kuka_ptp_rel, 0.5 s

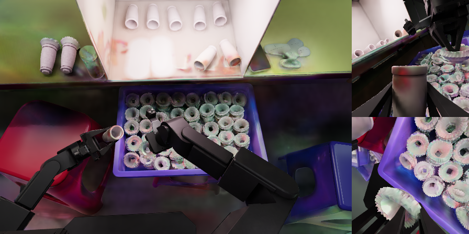R joints -40 41 63 -102 -78 -21 69, 377 -137 -74, -3 40 -92, 45 -82 -37, 18. L joints 14 -18 -32 78 -10 -27 31, 426 4 -61, 44 -89 12, -79 -45 -42, 46. Camera 107 -176 750, 42 -5 -91, -5 -100 3

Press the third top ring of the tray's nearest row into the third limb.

R: PTP_REL {A1 -1.30, A2 -3.51, A3 -8.10, A4 1.05, A5 -11.95, A6 -1.70, A7 0.32}
R: GRIP(0.0)
L: GRIP(0.6)
